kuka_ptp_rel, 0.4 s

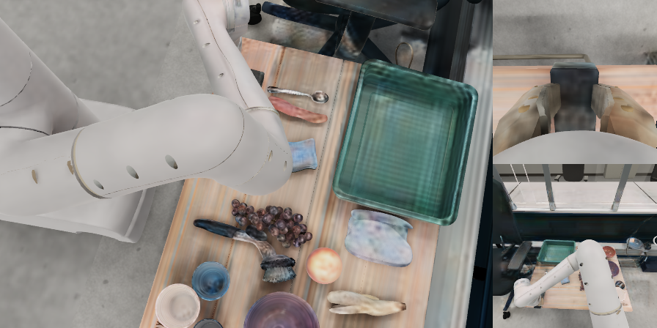R joints 14 59 81 105 -61 78 -59, 322 240 35, -1 1 -100, 10 99 1, 54. Camera 467 -296 1126, -5 28 -96, 99 17 0

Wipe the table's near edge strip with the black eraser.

PTP_REL {A1 4.45, A2 1.04, A3 -1.17, A4 -4.24, A5 -0.22, A6 1.12, A7 0.31}
GRIP(29.7)
